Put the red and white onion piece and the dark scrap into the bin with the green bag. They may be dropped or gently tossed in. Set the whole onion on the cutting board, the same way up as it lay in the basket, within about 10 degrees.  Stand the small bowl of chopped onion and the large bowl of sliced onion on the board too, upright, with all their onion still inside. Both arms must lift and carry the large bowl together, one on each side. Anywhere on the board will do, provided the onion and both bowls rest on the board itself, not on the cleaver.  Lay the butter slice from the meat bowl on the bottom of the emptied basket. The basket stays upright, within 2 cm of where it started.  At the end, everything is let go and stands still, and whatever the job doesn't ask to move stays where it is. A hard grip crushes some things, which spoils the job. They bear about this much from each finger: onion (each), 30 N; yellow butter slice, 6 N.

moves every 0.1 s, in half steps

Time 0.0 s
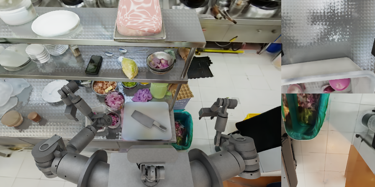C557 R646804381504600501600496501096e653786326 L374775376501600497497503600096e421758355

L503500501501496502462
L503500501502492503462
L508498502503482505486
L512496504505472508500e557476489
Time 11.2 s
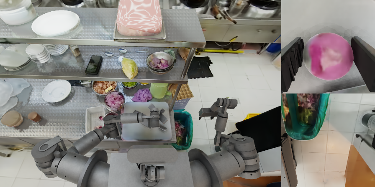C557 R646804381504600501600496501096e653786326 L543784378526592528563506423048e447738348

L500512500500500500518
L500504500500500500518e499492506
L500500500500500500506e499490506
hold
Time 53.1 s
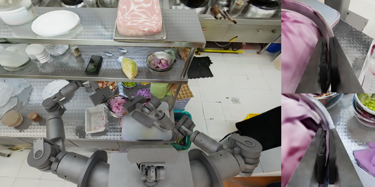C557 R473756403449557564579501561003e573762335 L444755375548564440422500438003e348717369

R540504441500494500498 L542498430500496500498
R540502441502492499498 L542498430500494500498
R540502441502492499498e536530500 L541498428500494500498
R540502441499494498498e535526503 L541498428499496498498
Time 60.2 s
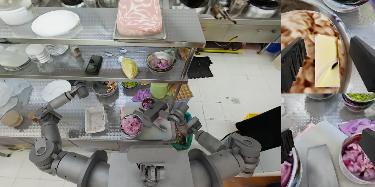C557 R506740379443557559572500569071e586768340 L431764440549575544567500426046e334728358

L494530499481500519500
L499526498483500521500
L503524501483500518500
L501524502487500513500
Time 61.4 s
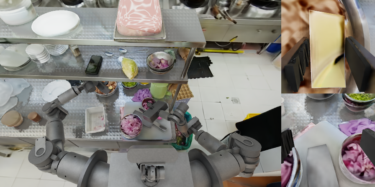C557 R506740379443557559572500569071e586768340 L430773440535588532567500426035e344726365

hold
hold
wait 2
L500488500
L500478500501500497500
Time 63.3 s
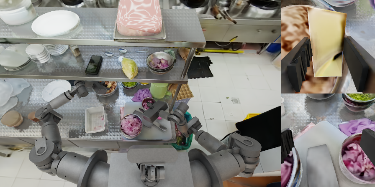C557 R506740379443557559572500569071e586768340 L430763437550576541563500422034e332729357

L485500443498524508500
L477504424498532508500
L474506412499540510500
L472510409499540510500e474516471
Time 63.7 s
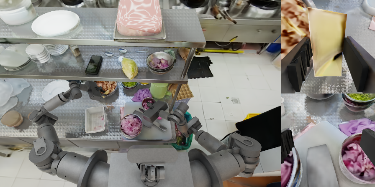C557 R506740379443557559572500569071e586768340 L425764419553581526540503409034e326728352

L473512408498540508500e478522469
L477516405497542507500
L475514407500542507500
L473512408500542507500
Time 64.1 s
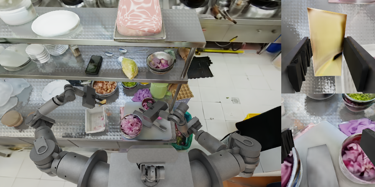C557 R506740379443557559572500569071e586768340 L420767401554583510513504401033e321731346

L472508406500544507500e486518478
L472502409500544507500e495520484
L474498409498544508500
L471506411497544509500
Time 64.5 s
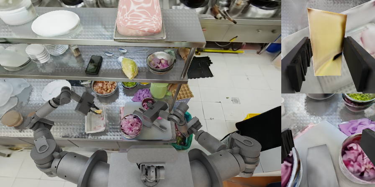C557 R506740379443557559572500569071e586768340 L413768378548587489474502403033e318734342

L472514416495542508500
L483550449498526504500e500532481
L494584480498510501500e501548473
L500584488
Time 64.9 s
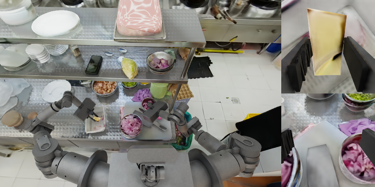C557 R506740379443557559572500569071e586768340 L410780369543588480459500409033e318739338

L499572496
L498552497
L498534497e504524488
L499522498e506524491
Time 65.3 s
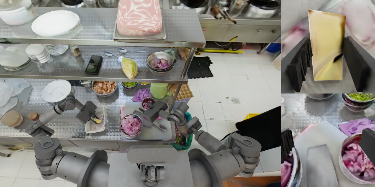C557 R506740379443557559572500569071e586768340 L410790369543588480459499409033e318743335

L503518498
L502508499500500500513
L500502500500500500513
hold
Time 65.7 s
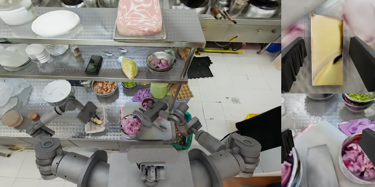C557 R506740379443557559572500569071e586768340 L410791369543588480459499409046e318744335

hold
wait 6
L500492500
L500484500
L500464500
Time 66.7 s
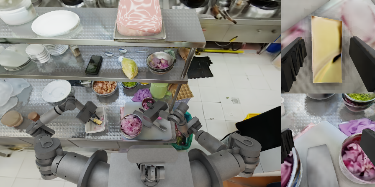C557 R506740379443557559572500569071e586768340 L410790369543588480459499409046e318744335

L500448500
L499432503501500494500e510502512
L498420504499500491500e509504511
L499430503498500489500
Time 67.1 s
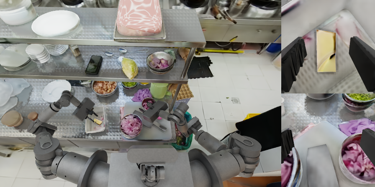C557 R506740379443557559572500569071e586768340 L410774369546586479458500409046e320743338

L498440504499498491500
L495460503498498494534
L498474504499500496534
L498488501501500497510e507508503
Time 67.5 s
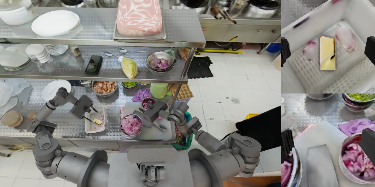C557 R506740379443557559572500569071e586768340 L409767369550584479459501409080e319741339

Le507510500
hold
hold
hold
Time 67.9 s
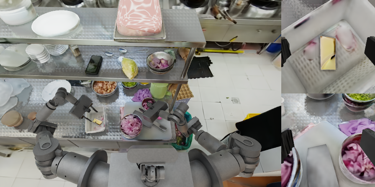C557 R506740379443557559572500569071e586768340 L409766369551584479459502409080e320742339

hold
hold
hold
hold
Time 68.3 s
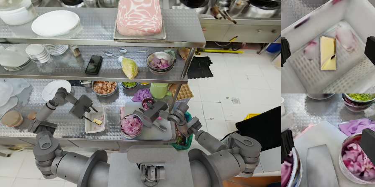C557 R506740379443557559572500569071e586768340 L409766369551584479459502409080e320742339

hold
hold
hold
hold
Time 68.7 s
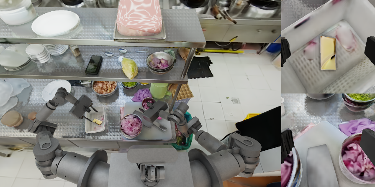C557 R506740379443557559572500569071e586768340 L409766369551584479459502409080e320742339

hold
hold
hold
hold
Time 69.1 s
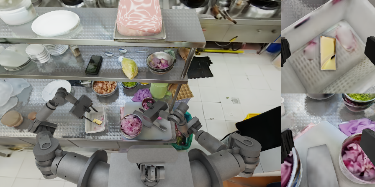C557 R506740379443557559572500569071e586768340 L409766369551584479459502409080e320742339

done
